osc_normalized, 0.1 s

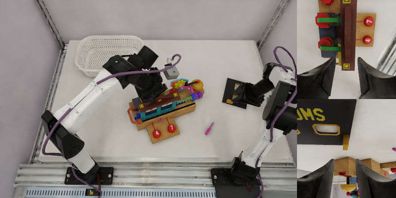R 355 -353 60, 8 29 -95, -96 27 1, 41. L 249 45 247, 22 -50 -84, -93 -37 -2, 41. Camera -182 46 958, 50 1 -86, 1 -100 -1

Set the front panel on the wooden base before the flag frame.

[0.003, 0.001, 0.004, 0.000, 0.000, 0.000, 0.09, 0.000, 0.000, 0.000, 0.000, 0.000, 0.000, 0.09]
